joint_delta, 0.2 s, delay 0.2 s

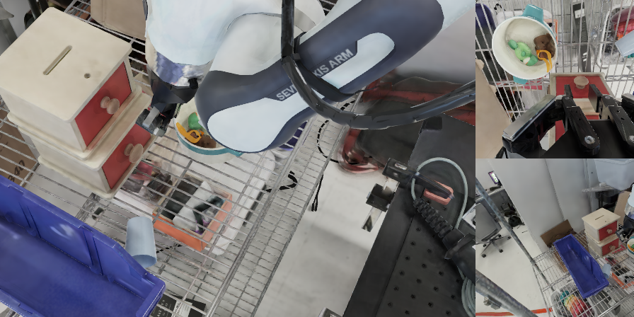R joints -7 31 9 -113 -13 158 11, 679 28 158, 26 0 -97, 0 100 0, 30. Camera 356 389 864, 25 -43 -87, -87 -49 0

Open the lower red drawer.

R481561511577521385458501
